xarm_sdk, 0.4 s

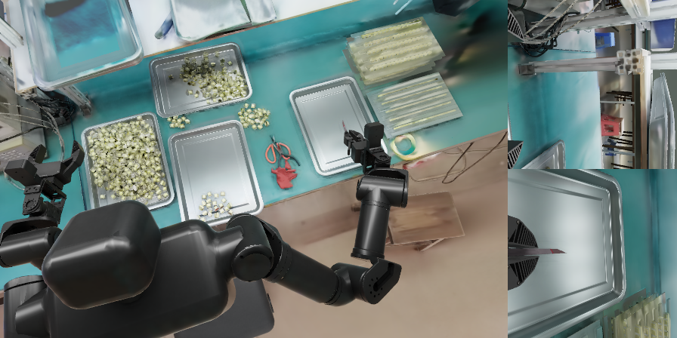R 281 -690 66, 77 -7 -63, -9 -100 0, 8. L 475 221 229, 95 -16 -27, -17 -99 1, 94. Camera -22 -232 1062, 27 -9 -96, -30 -95 0
right.set_servo_cartesian([281.4, -690.4, 66.1, -180.0, -50.9, -5.2])
right.set_gripper_position(70)
left.set_servo_cartesian([475.2, 221.1, 229.0, 177.2, -74.1, -7.0])
left.set_gripper_position(850)

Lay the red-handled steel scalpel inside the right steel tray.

right.set_servo_cartesian([273.1, -772.9, 42.2, -179.9, -51.0, -6.2])
right.set_gripper_position(0)
